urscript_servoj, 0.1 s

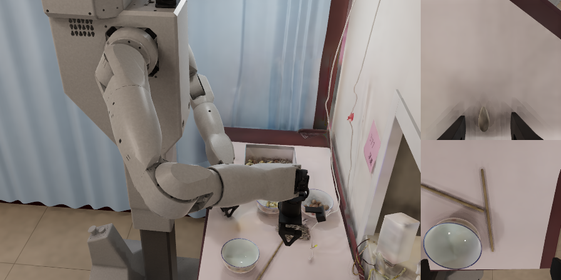R joints -62 -63 90 101 -140 -43 -59, 502 -298 285, 0 1 -100, -1 -100 -1, 89. L joints 15 31 -73 -90 -62 7 69, 284 52 13, -2 5 -100, -57 82 5, 34. Torso joints -63. Base. Head 0 62. Camera 389 -1318 1314, -10 82 -56, 99 13 0
servoj([-1.0836, -1.0913, 1.5749, 1.7711, -2.4361, -0.7495, -1.0360]) # right
rq_move(3) # right
servoj([0.2611, 0.5411, -1.2723, -1.5650, -1.0897, 0.1308, 1.1992]) # left
rq_move(159) # left
set_torso([-0.063])
set_base([0.000, 0.000, 0.0000])
set_head([0.0000, 1.0782])

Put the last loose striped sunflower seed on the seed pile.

servoj([0.2612, 0.5408, -1.2724, -1.5653, -1.0895, 0.1309, 1.1969]) # left
rq_move(177) # left
set_base([0.000, 0.000, 0.0004])
